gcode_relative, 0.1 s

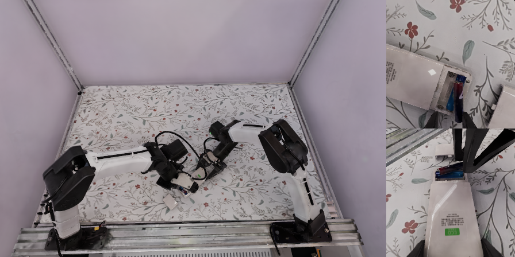R 235 -58 20, -53 64 -56, 77 64 1, 54. L 181 42 38, -13 -32 -94, -86 51 -5, 23. Camera -116 -2 889, 55 -2 -83, -3 -100 1

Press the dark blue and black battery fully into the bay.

T1 G91 G1 X0.0 Y0.0 Z0.0 A0.2 B-0.3 C0.2 S13.6
T2 G91 G1 X-0.5 Y0.6 Z-2.2 A0.1 B0.1 C0.0 S24.2
